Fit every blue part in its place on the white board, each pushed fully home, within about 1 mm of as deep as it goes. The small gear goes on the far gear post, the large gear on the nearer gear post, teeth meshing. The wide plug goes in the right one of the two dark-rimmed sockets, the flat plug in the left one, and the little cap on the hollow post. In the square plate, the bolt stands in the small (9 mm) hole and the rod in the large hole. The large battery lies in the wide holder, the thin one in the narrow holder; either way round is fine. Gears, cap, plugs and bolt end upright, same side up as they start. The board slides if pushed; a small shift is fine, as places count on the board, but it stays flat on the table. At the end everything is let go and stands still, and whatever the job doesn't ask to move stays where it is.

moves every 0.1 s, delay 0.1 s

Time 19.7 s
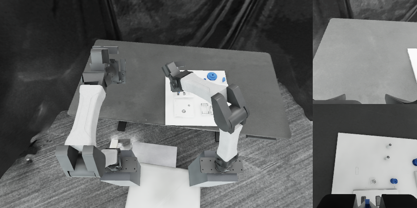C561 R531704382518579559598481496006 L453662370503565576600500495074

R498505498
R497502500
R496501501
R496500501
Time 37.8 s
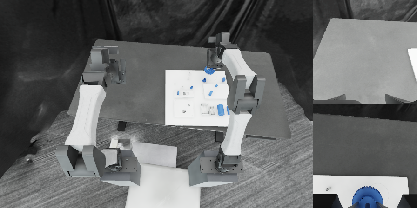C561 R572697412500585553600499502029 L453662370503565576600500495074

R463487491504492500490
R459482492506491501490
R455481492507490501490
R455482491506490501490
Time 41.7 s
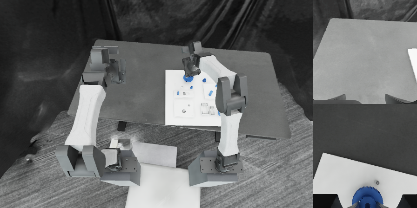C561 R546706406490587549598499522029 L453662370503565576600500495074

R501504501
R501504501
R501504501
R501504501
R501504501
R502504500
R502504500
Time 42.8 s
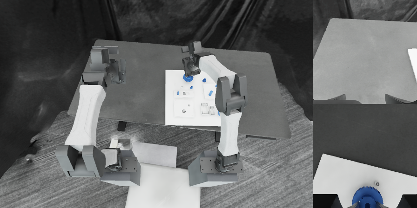C561 R546706407490587549598499521029 L453662370503565576600500495074

R516499504501503495490
R516498503501503495490
R516494504502502495490
R516491504503502495490
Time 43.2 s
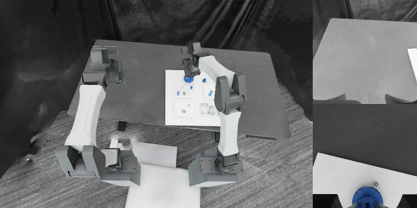C561 R547709407492587548598498520029 L453662370503565576600500495074

R516491504503502495490
R511492503503501497490
R507494502502501498490
R505495502502500499490
R502496501
R500498501502499500490
R498499500502499501490
R497500500502499502490
R497499500502499502490
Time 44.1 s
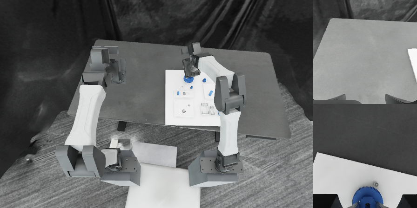C561 R547710407492587548598498521029 L453662370503565576600500495074

R498497500
R499496500
R499495500
R499495500
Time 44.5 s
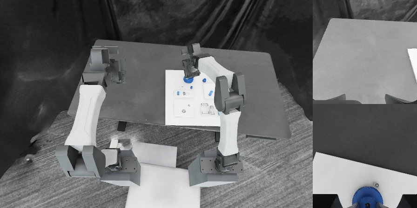C561 R547710407492587548598498521029 L453662370503565576600500495074

R499495500
R499494500
R499494500
R499494500
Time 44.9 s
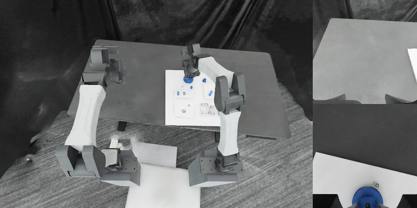C561 R547711407492587548598498521029 L453662370503565576600500495074

R499494500
R499495500
R499495500
R499495500
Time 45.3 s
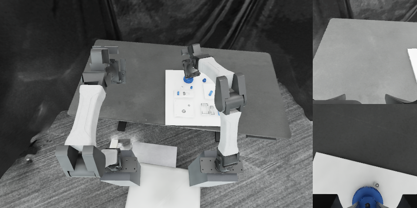C561 R547710407492587549598498521029 L453662370503565576600500495074

R499495500
R500495500
R500495500
R500495500
R500495500
R500496500
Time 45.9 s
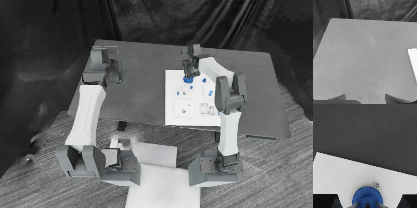C561 R547710407491587549598498521029 L453662370503565576600500495074

R500496500
R500498500
hold
hold
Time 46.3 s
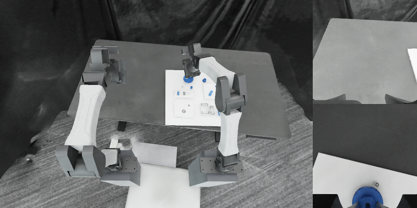C561 R547709407491587549598499521029 L453662370503565576600500495074

hold
R499501500
R498502500499499500490
R499504500497499500490
R498505501495500499490
R498507501494500499490
R499512501492500498490
R499518501493500498490
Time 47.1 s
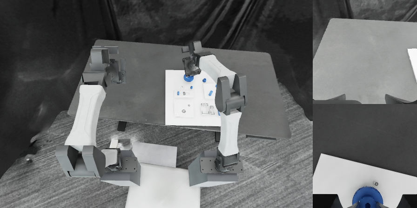C561 R546705408490587549598499521029 L453662370503565576600500495074

R500523497492500498490
R501523495493500498490
R501521497494500498490
R501520498495500498490
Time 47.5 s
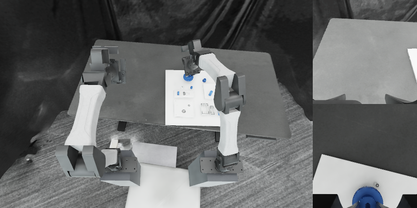C561 R546706408490588546598499522029 L453662370503565576600500495074

R501519498495500498490
R501519497496500498490
R501519496496500498490
R501519496496500498490
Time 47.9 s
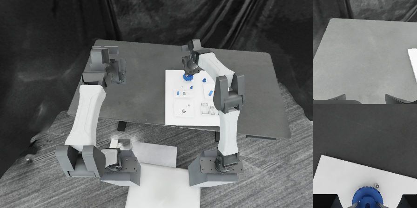C561 R546706408491588546598499522029 L453662370503565576600500495074

R501519496496500499490
R500503499501500500490
R499486501506501501490
R500487501506501501490
R500488501505501500490
R500488501504501500490
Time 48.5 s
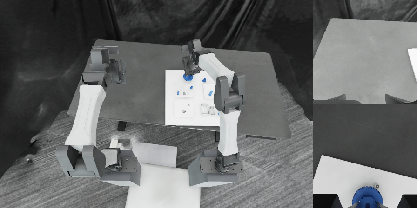C561 R546706408490588547598499522029 L453662370503565576600500495074

R500488501504501500490
R501489499504501500490
R502489498504501500490
R503491497504500500490
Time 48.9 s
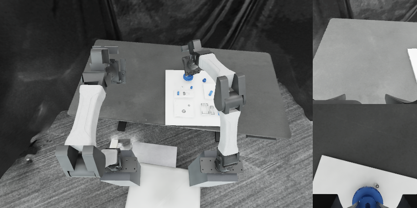C561 R546706408490587548598499522029 L453662370503565576600500495074

R503491497503500500490
R503491497
R503491498
R503491499
